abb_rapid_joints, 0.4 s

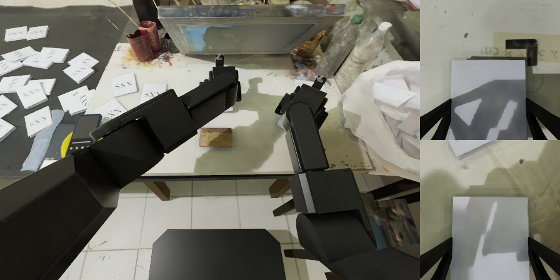R joints -20 1 6 -83 10 -42 82, 589 -263 30, 34 -29 -90, -61 -79 2, 87. L joints 48 3 -62 54 45 50 -57, 686 -7 26, 43 2 -90, 4 -100 0, 87. Torso joints 78. Base. Camera 219 26 527, 50 0 -86, -1 -100 0
T_ROB_R: MoveAbsJ [-19.9,1.4,6.3,-82.9,9.9,-41.9,81.9], vmax, fine, tool0;
T_ROB_R: g_MoveTo 86.9;
T_ROB_L: MoveAbsJ [48.3,3.1,-61.8,53.8,45.5,50.5,-57.0], vmax, fine, tool0;
T_ROB_L: g_MoveTo 86.9;
Set_torso [78.0];
Set_base [0.0,0.0,0.0];

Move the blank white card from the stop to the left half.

T_ROB_R: MoveAbsJ [-20.0,1.4,6.3,-83.4,10.0,-41.9,81.8], vmax, fine, tool0;
T_ROB_R: g_MoveTo 80.7;
T_ROB_L: MoveAbsJ [48.9,3.1,-62.1,54.3,45.1,50.7,-57.2], vmax, fine, tool0;
T_ROB_L: g_MoveTo 81.2;
